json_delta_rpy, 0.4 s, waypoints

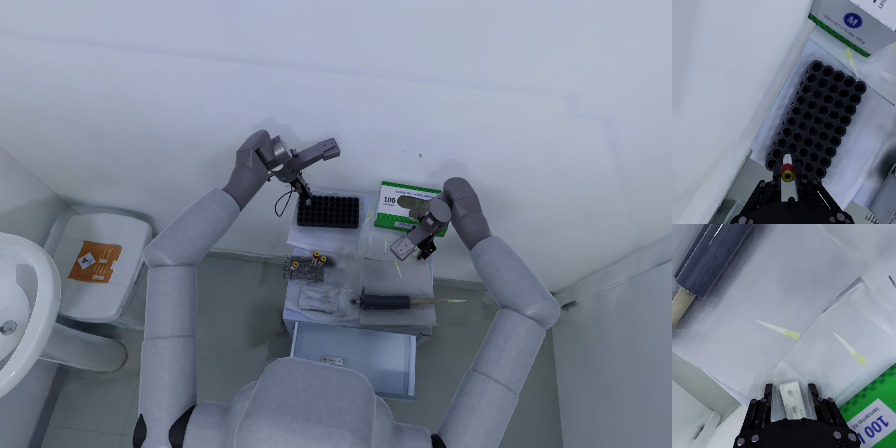R 506 -224 15, -12 12 -98, 71 70 0, 41. L 619 101 84, 14 -29 -95, -87 -50 3, 15. Camera 55 -23 1147, 41 3 -91, 11 -99 2

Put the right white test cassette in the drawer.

{"right": {"rotation": {"roll": 0.0, "pitch": 0.1, "yaw": 0.0}, "grip": 0.16}, "left": {"position": {"x": 0.1, "y": -0.1, "z": 0.2}, "rotation": {"roll": -0.4, "pitch": -0.4, "yaw": -0.2}, "grip": 0.00}}
